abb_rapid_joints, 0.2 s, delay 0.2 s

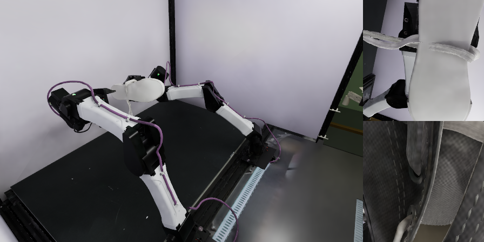R joints 23 144 133 51 -73 -43, 472 72 360, -17 97 18, 19 -15 97, 67. L joints 5 113 122 -70 78 -43, 423 177 362, 19 -97 -18, 27 -13 95, 87. Camera -208 594 740, 51 -67 -54, -80 -60 -1
T_ROB_R: MoveAbsJ [23.2,144.3,132.8,51.1,-73.2,-42.6], vmax, fine, tool0;
T_ROB_R: g_MoveTo 66.6;
T_ROB_L: MoveAbsJ [5.3,113.3,121.7,-70.2,77.8,-42.7], vmax, fine, tool0;
T_ROB_L: g_MoveTo 87.4;

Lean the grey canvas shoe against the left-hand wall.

T_ROB_R: MoveAbsJ [23.2,144.7,132.9,50.9,-73.3,-42.6], vmax, fine, tool0;
T_ROB_R: g_MoveTo 25.6;
T_ROB_L: MoveAbsJ [-1.0,107.7,112.5,-45.1,73.5,-62.5], vmax, fine, tool0;
